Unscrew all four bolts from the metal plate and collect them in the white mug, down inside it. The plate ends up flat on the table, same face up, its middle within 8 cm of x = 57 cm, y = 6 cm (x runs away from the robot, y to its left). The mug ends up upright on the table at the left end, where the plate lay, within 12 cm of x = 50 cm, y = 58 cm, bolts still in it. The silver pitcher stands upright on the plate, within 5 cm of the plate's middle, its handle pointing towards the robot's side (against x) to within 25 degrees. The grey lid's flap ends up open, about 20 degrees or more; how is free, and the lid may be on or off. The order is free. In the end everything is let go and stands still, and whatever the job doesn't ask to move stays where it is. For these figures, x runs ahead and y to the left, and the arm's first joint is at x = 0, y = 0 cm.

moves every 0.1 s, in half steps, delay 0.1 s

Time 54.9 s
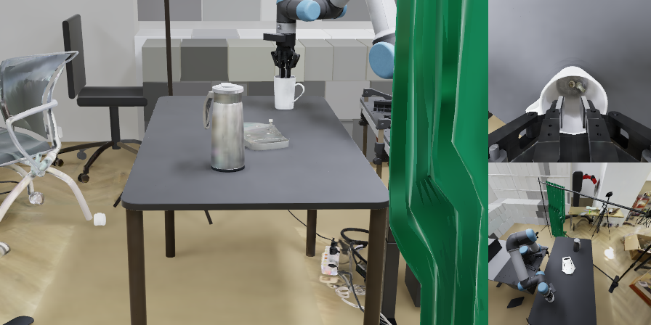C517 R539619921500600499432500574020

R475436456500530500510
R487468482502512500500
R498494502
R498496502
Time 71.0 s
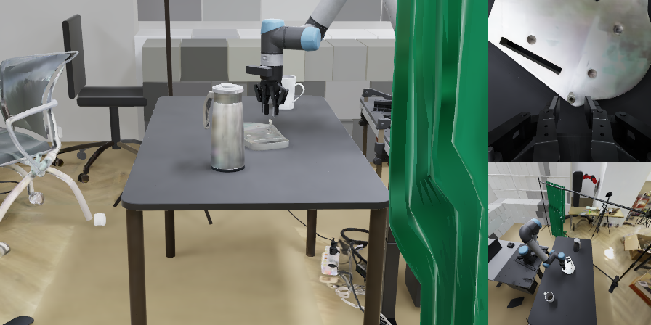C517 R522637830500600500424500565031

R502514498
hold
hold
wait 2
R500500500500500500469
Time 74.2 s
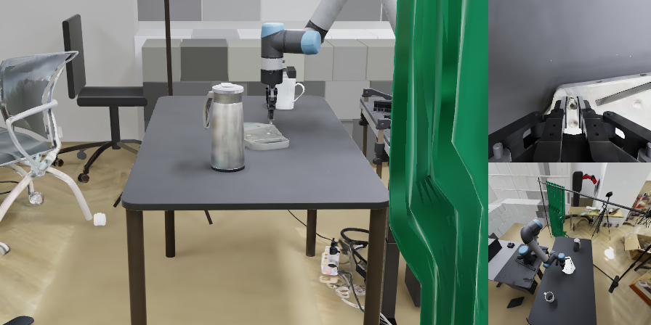C517 R522639830500600500503500400011

R511410573500546500490
R514420589500546500490
R514428601500546500490
R516428602502546500490
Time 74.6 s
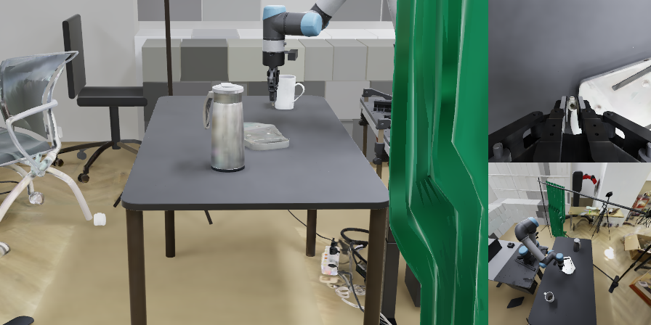C517 R525625842501600499479500402011

R516426602502546500490
R519426600502546500490
R510452566500530502490
R504478529500514502490
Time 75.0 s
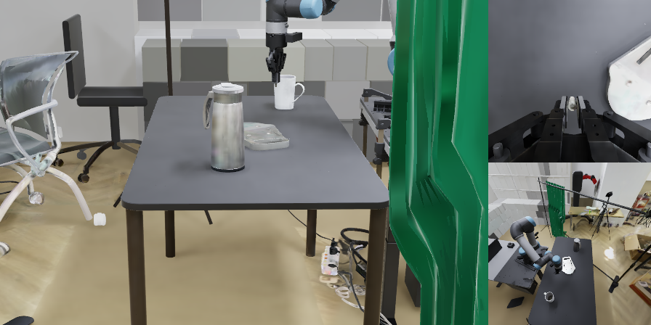C517 R528612859501600500453500412011

R499498504
hold
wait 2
R498500536500512500490
R501498626500544500490
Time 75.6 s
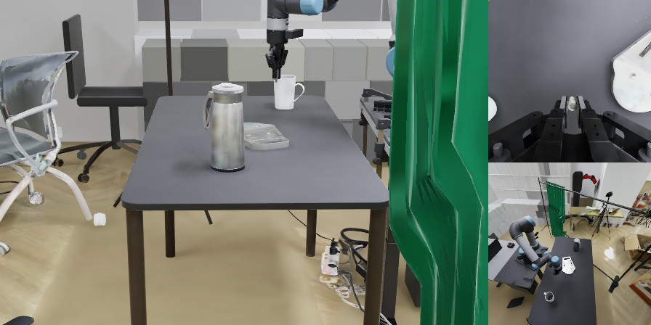C517 R528611861500600500450500413011

R516498733500584500490
R546502803500610500490
R541506705498574500490
R555508677498564500490
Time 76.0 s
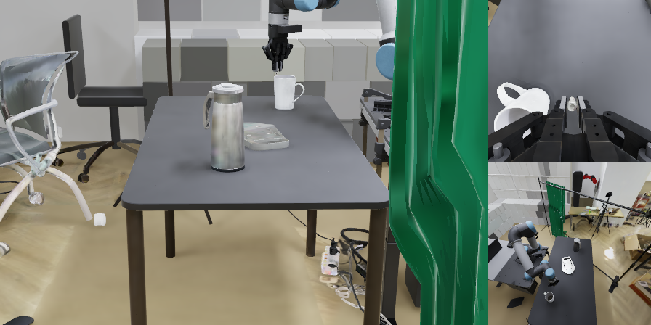C517 R530610895499600500419500441011

R547508623498546498490
R540508604500538498490
R512508526500510498490
R502506500
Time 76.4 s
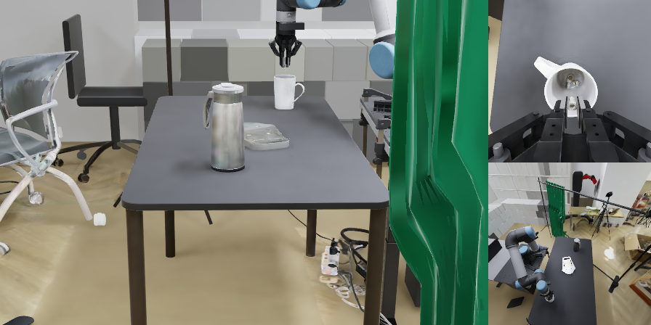C517 R539610921500600500404500472011

R502506500
R500506498
R500506498
R500504498
hold
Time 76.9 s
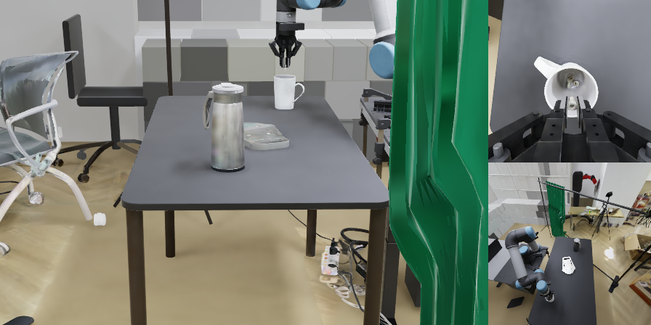C517 R539611921500600501404500472011

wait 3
R500536502
R500600500
R502626498
R502584498
R502524500
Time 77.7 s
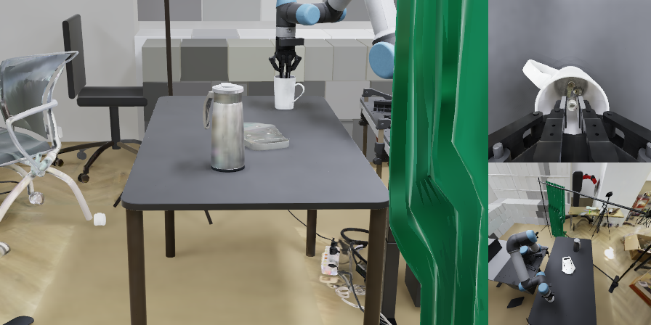C517 R539626921500600500404500472011

hold
hold
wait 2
R500498502500500502514
R500498502500500502508
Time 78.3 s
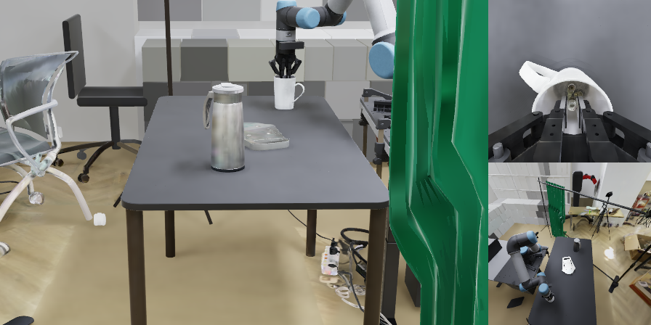C517 R539628921500600500404500472011

R500498502500500500508
hold
hold
hold
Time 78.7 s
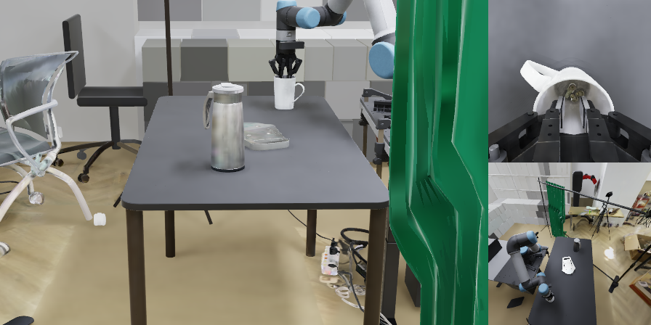C517 R540628921501600500404501472020

hold
hold
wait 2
R496458499500500498508
R492418497501500494508
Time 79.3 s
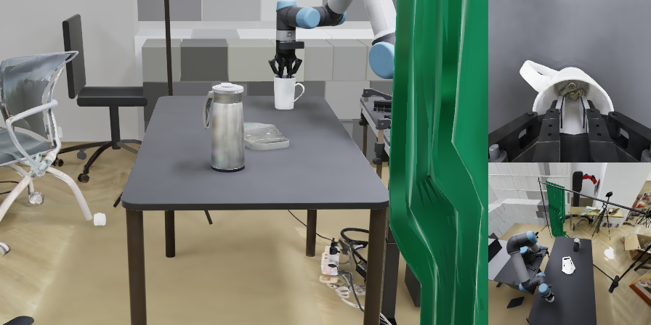C517 R540628921501600500404500472020

R459402488504500490508
R430418479504500490500
R440456482503500494500
R475484492
